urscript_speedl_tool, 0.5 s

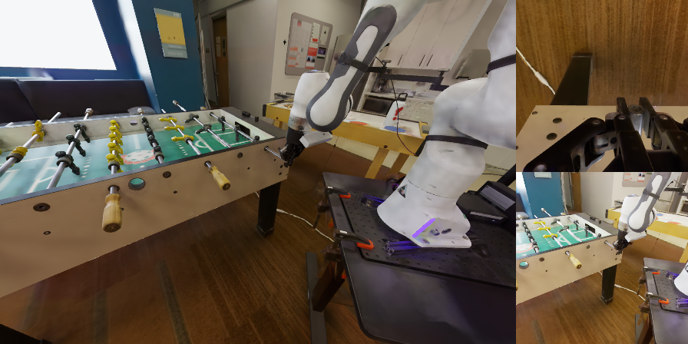R 149 349 609, -7 99 10, -82 0 -58, 17. Camera 415, 3 55 84, 100 -5 0

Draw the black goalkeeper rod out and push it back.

speedl(in_tool([0.023, -0.001, -0.003, 0.00, 0.00, 0.00]), a=5)
rq_move(254)
